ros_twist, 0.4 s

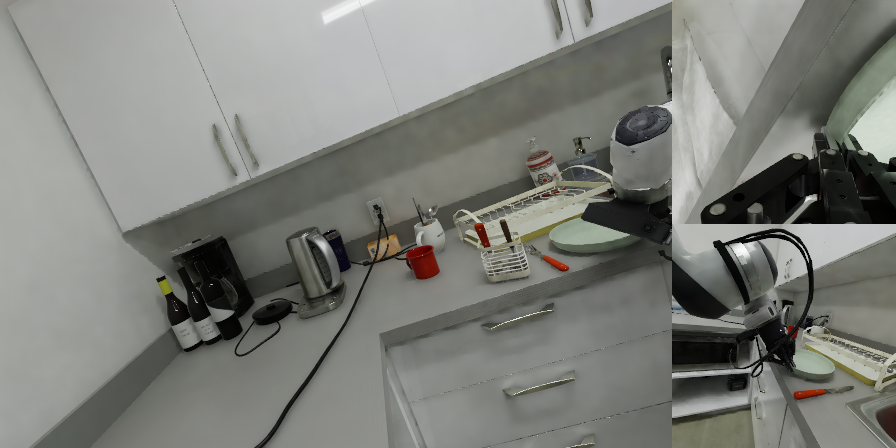R 541 -303 25, 19 -57 -80, 88 -27 39, 4. Camera 393 634 414, 78 -61 -15, -62 -69 -37

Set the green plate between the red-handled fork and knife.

twist: {linear: {x: -0.001, y: 0.000, z: 0.001}, angular: {x: 0.00, y: 0.00, z: 0.00}}
gripper: {position: 0.000}
